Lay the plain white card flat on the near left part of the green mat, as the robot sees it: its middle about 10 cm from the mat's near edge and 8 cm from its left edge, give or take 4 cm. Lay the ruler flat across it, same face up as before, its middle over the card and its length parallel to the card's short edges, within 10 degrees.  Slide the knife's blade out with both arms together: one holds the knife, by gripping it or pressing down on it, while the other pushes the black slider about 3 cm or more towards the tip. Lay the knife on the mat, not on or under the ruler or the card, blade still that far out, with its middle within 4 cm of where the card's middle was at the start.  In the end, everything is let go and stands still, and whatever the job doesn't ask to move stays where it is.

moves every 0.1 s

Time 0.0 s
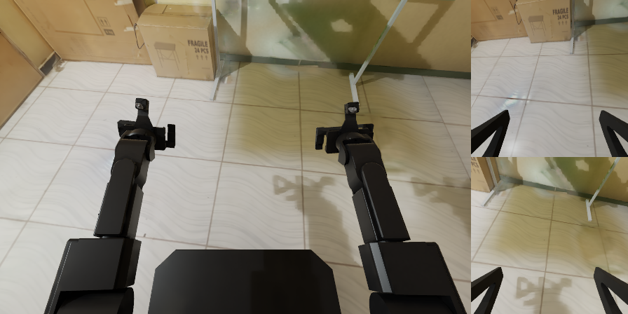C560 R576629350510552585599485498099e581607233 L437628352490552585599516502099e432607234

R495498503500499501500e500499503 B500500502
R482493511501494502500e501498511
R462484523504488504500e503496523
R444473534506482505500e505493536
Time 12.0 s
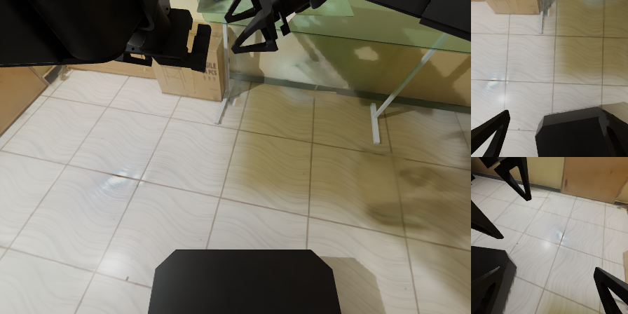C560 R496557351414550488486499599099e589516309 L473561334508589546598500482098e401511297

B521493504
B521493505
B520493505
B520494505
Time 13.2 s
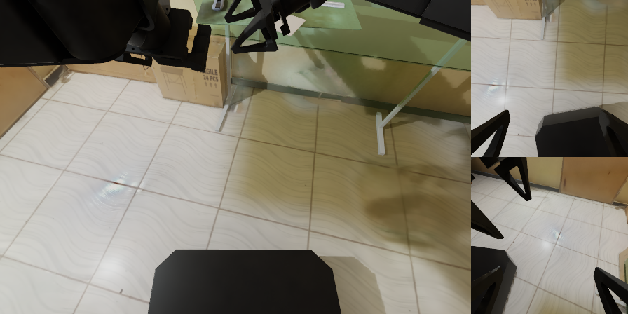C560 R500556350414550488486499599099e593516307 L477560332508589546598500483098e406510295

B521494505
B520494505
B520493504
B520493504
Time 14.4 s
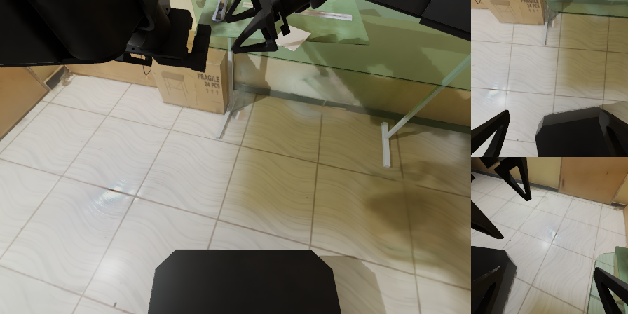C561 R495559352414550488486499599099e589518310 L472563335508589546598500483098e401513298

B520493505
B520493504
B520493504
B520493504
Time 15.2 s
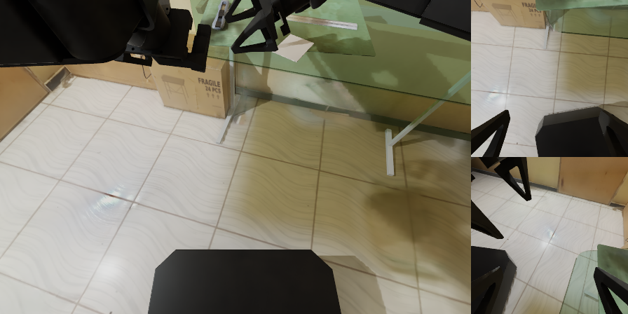C561 R498559351414550488486499599099e591519309 L475563333508589546599500483098e404514296

B520493505
B521493504
B521493504
B521493504
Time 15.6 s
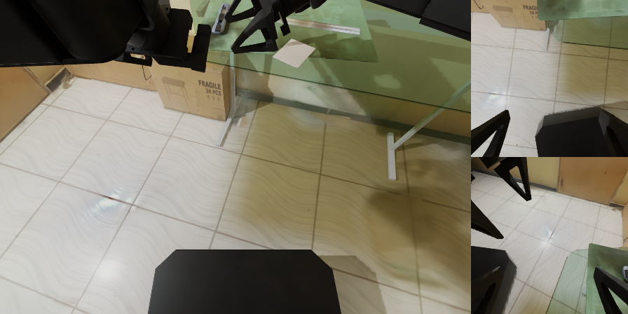C560 R501560354414550488486499599099e594519312 L478564336508589546599500483098e406514298

B521493504
B520494505
B520494505
B520494505
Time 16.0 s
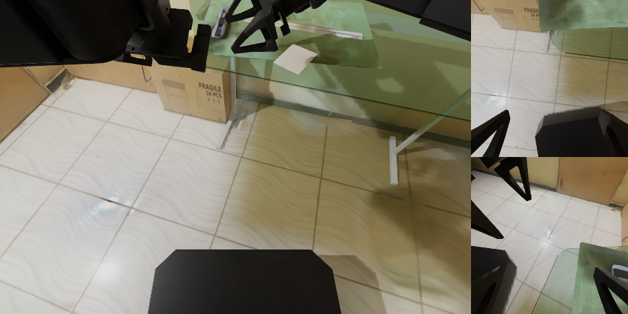C560 R495558352414550488486499599099e588518310 L472562335508589546599500483098e401512297

B520493504
B520493504
B520493504
B520493504
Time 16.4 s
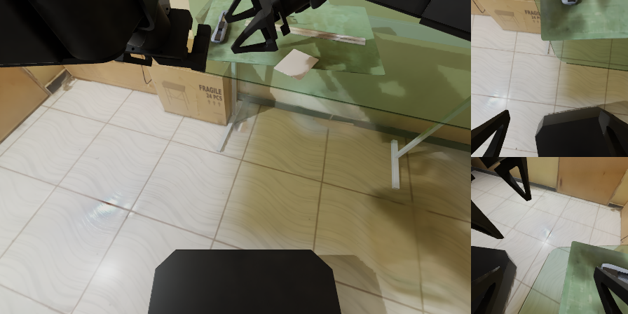C560 R496559353414550488486499599099e590518310 L473563335508589546598500482098e402513298

B520493504
B520493504
B520494504
B520494504
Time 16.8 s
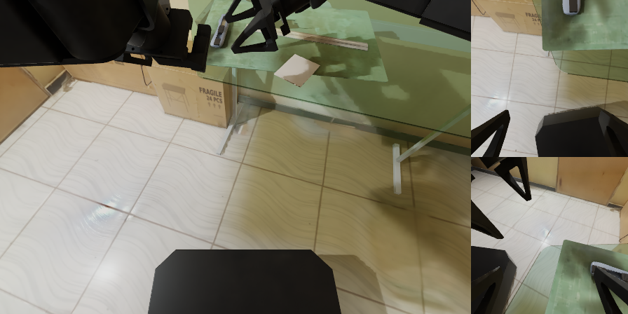C561 R495560349414550489487499599099e588520306 L472564332509589546598500482098e400515295

B520494504
B520493505
B520493505
B521493505
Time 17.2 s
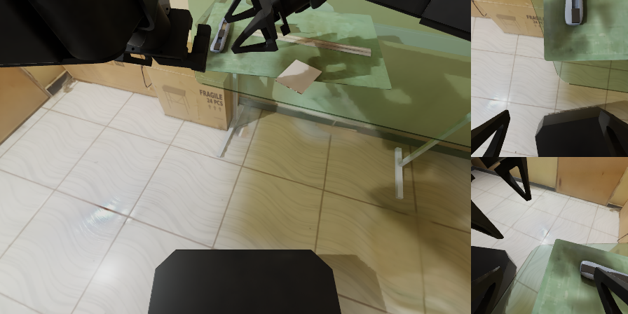C561 R495558352414550488486499599099e589518310 L472562334508589546599500483098e401512297

B521493504
B516495503
B511496502
B506498501
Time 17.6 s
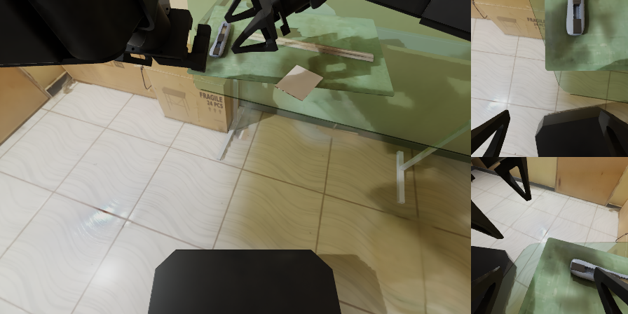C560 R498558352414550488486499599099e591518309 L474562334508589546598500482098e403513297

hold
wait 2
B506497500
B510494501
B515492501
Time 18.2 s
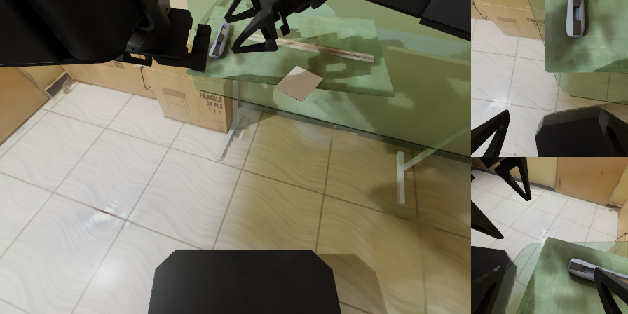C560 R498558352414550488486499599099e591518309 L475562335508589546598500482098e403513298

B518491500
B519490500
B519491500
B519491500
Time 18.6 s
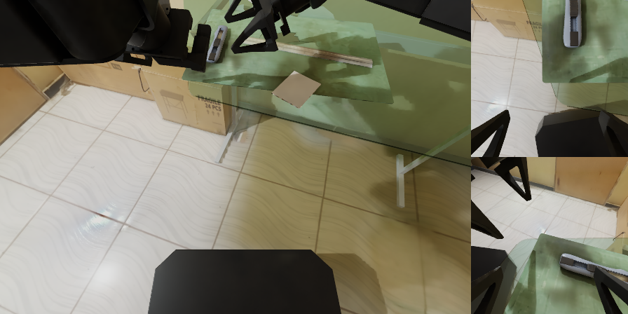C560 R500558356414550487485499599099e593517315 L477562338508589546599500484098e406512300

B519491500
B519490500
B519490500
B519490500
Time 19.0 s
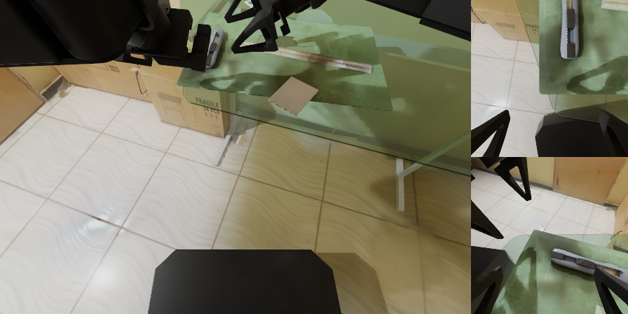C560 R497558352414550487485499599099e590518311 L474562335508589546599500484098e403513297

B519490500
B518491501
B518491500
B518491500
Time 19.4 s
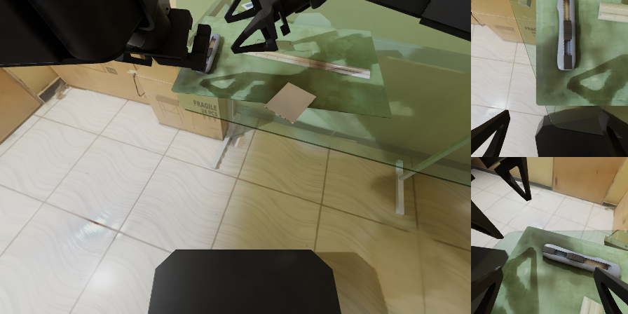C560 R497557353414550488486499599099e590517311 L473561336508589546598500483098e402511299

B519491500
B519490500
B519490500
B519490500
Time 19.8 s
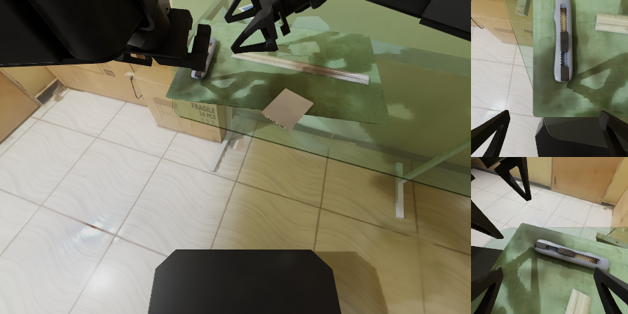C561 R499556352414550488486499599099e592516310 L476560335508589546599500483098e405511297

B519490501
B519491501
B519491500
B519491500
